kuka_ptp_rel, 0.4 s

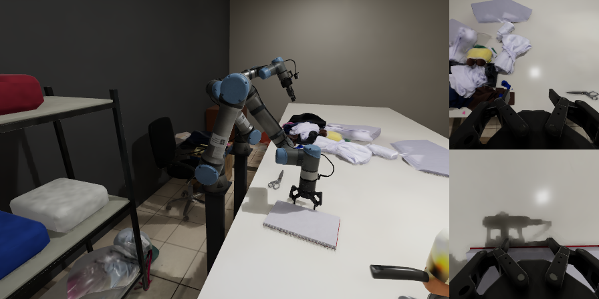R joints -82 -108 -123 -39 90 -72, 490 -370 1, 0 0 -100, 98 -19 0, 88. L joints -46 -53 -111 -84 71 41, 373 359 420, 48 0 -88, -2 -100 -1, 88. Camera 418 -1400 665, -29 89 -35, 95 31 0

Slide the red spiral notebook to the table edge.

R: PTP_REL {A1 1.14, A2 6.46, A3 2.99, A4 -9.48, A5 0.02, A6 1.14}
